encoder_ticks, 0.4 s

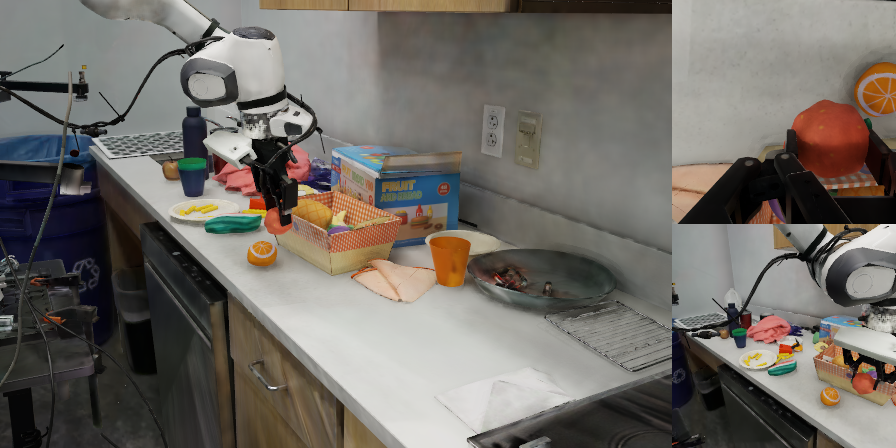R joints -6 14 -20 -118 22 135 -47, 559 -229 129, 16 13 -98, -12 99 11, 49. Camera 104 -1396 508, 42 85 -30, 90 -44 0
1983,2211,1816,701,2303,3587,1508,49

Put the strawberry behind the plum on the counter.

1977,2322,1841,708,2350,3690,1471,9
